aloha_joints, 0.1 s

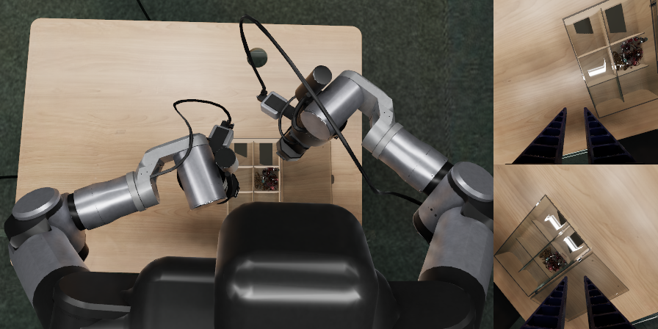R joints -50 -31 53 -80 -64 74 -94, 338 -62 97, -7 29 -95, 78 -58 -23, 25. L joints -34 36 -56 -111 37 88 39, 250 95 98, 8 -6 -99, -31 -95 4, 25. Camera 90 21 1403, 16 0 -99, 3 -100 0
[-0.591, 0.630, -0.985, -1.946, 0.645, 1.542, 0.676, 0.25, -0.871, -0.546, 0.932, -1.390, -1.113, 1.295, -1.642, 0.24]

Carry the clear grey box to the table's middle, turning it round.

[-0.567, 0.600, -0.989, -1.964, 0.610, 1.581, 0.582, 0.25, -0.912, -0.514, 0.960, -1.331, -1.121, 1.281, -1.802, 0.25]
